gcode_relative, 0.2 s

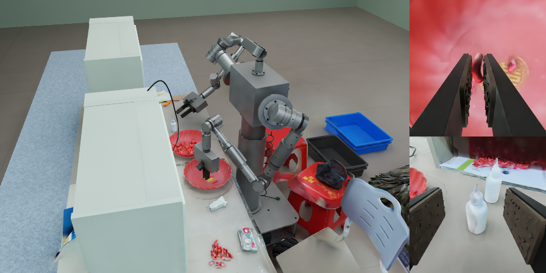R 257 -387 111, 89 23 -39, 24 -97 -1, 48. L 293 171 64, 0 -1 -100, 26 -97 1, 9. Camera 780 1471 1255, -28 -77 -56, -94 35 0

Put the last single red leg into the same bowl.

T1 G91 G1 X0.0 Y0.0 Z0.0 A0.0 B0.0 C0.0 S47.4
T2 G91 G1 X-1.5 Y-5.8 Z-20.7 A-0.4 B-0.1 C-4.6 S0.0
